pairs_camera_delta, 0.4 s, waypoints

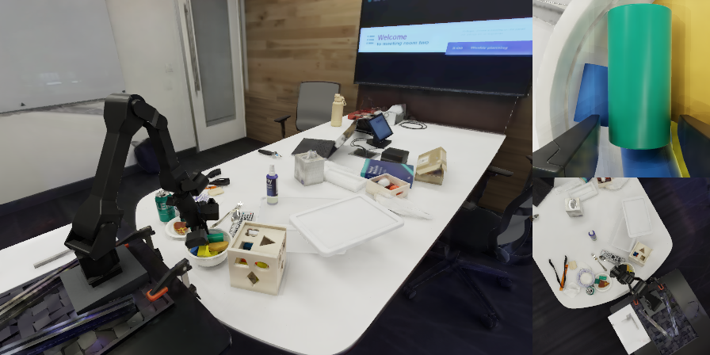R -203 203 906, 29 78 55, 15 53 -83, 38. Camera 638, -2 -90 -45

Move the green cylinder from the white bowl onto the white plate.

position x=+1 y=+0 z=+1 rotation rx=+0.0 ry=-0.1 rz=+0.0 grip=-15
